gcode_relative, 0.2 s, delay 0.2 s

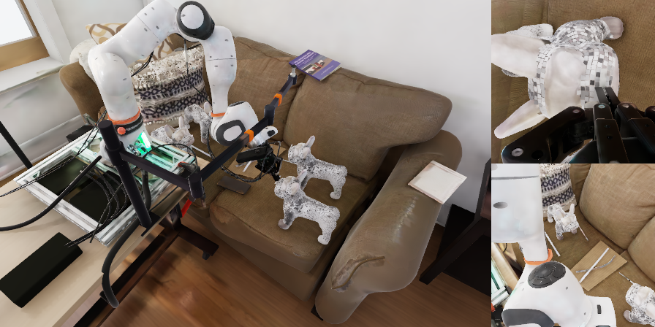R 224 -562 231, -4 -58 -82, -15 81 -57, 5. Camera -531 -898 1138, 59 38 -71, 55 -84 0

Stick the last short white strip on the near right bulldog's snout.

G91 G1 X-0.2 Y-0.4 Z-0.3 A0.0 B0.0 C0.0 S0.5
